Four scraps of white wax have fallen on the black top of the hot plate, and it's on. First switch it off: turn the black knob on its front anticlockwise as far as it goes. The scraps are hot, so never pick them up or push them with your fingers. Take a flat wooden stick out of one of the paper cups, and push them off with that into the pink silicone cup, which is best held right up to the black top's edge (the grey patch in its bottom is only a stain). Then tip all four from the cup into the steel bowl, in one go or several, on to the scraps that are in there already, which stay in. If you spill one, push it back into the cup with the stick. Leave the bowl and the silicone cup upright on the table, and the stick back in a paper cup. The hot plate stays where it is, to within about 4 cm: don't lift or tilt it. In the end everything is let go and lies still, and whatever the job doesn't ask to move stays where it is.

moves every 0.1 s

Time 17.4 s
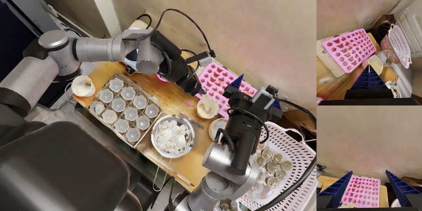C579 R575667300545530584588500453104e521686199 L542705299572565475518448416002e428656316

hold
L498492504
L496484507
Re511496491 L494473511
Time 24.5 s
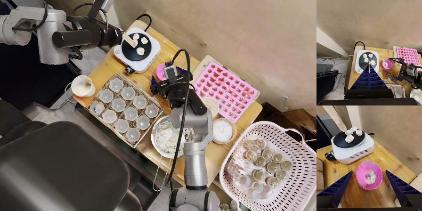C579 R504726330469554578593500537104e525681210 L469681348546574549583483447002e372629318

R500501501
hold
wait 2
R500500500500500500494
R500500500500500500494
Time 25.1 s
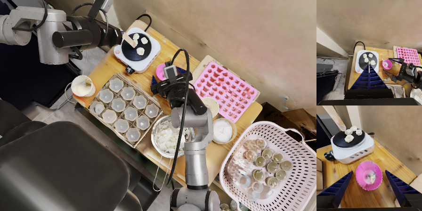C579 R504726330469555578593500538102e526681210 L469681348546574549583483447002e372629318

R500500500500500500488
R500500500500500500488
R500500500500500500488
R500500500500500500488
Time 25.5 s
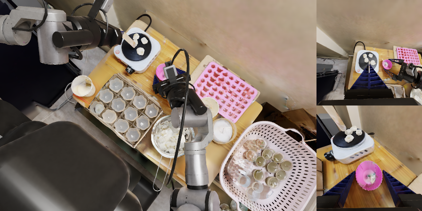C579 R504726330469555578593500538083e526681210 L469681348546574549583483447002e372629318

R500500500500500500488
R500500500500500500488
R500500500500500500488
R500500500500500500488
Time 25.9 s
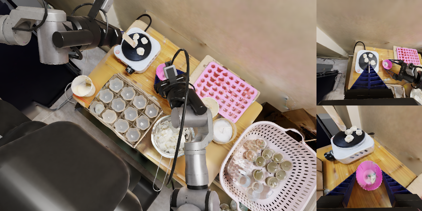C579 R504726330469555578593500538074e526681210 L469681348546574549583483447002e372629318

R500500500500500500494
R500500500500500500494
R500493499498497498494
R500485499496494497504
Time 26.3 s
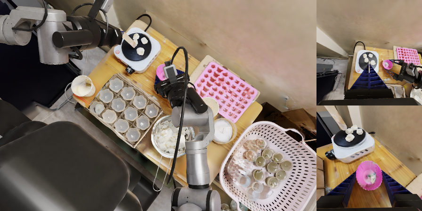C579 R504726329468556576592500539074e526680211 L469681348546574549583483447002e372629318

R497479503494491494500
R494478506492488492500
R490482509491487491500
R490489510491487491500
